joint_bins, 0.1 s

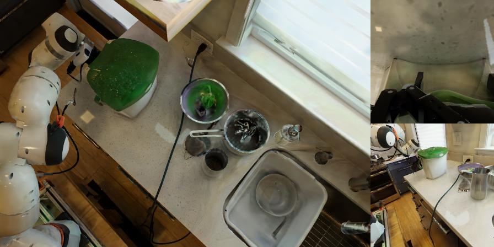R joints 26 44 21 -77 -52 91 135, 602 300 39, 18 -65 -74, 97 24 3, 83. Camera 413 -283 1130, 22 21 -95, 70 -71 0

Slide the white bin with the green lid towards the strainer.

125 124 127 122 128 131 127 254
